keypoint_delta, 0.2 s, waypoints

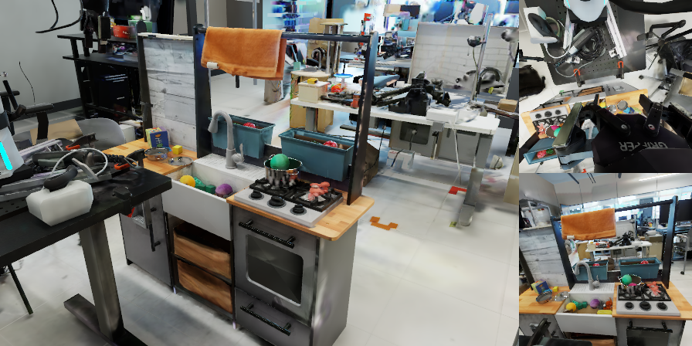R -491 144 1233, -15 99 -1, -68 -10 73, 89. Camera 764, 0 40 92, 100 0 0

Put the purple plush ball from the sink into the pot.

R526531505512499504507503499
